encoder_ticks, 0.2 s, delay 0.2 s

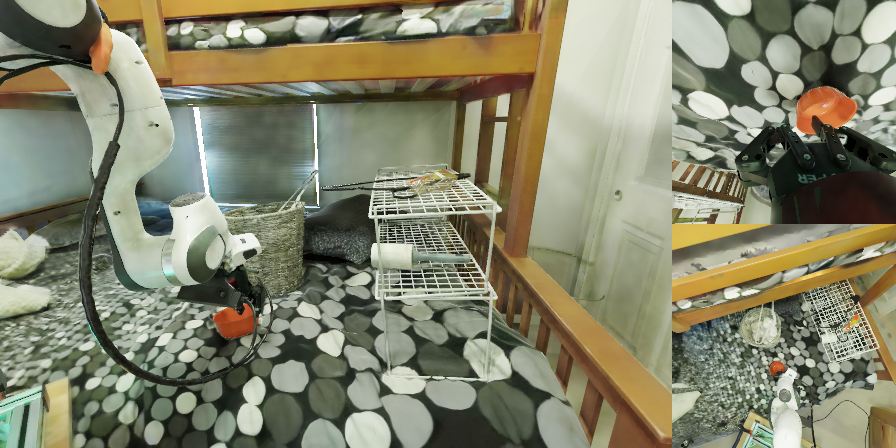R joints 30 25 -9 -145 -25 194 11, 479 231 71, 33 17 -93, -57 82 -5, 45. Camera 224 -488 528, 57 77 -30, 80 -60 -1
2384,2330,1944,400,1765,4252,2177,45

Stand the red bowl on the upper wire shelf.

2402,2413,1933,456,1777,4280,2187,44
